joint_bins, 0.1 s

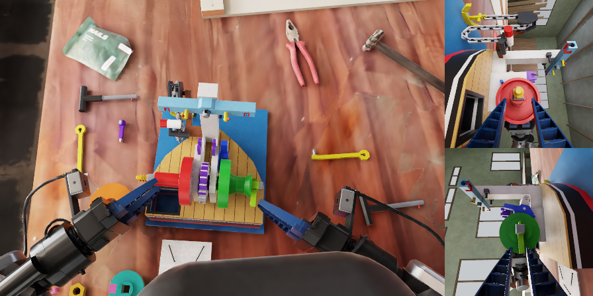R joints 21 -60 28 -123 -4 -27 21, 266 -93 137, 62 78 -1, 0 -2 -100, 20. L joints -6 68 -52 -110 32 -39 -6, 317 106 136, 59 -81 3, -3 2 100, 38. Camera 134 -7 775, 37 -3 -93, -7 -100 0

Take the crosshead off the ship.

123 119 124 130 132 122 127 55 129 136 128 135 127 116 122 93
